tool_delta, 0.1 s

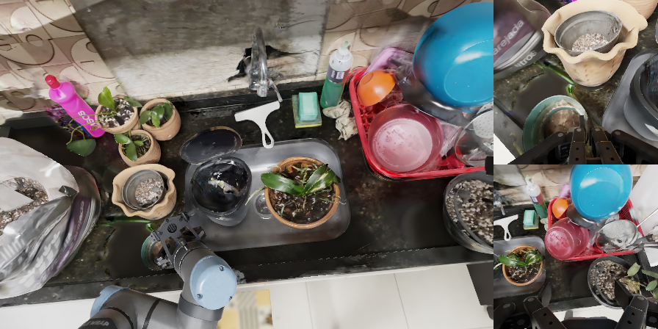R 386 481 208, 4 89 45, 100 -3 -3, 87. L -240 805 166, -48 78 40, 77 16 62, 7. Camera 895, -6 91 41, 100 7 0

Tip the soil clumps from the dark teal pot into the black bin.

R500500500500500500501 L498500504500500500493
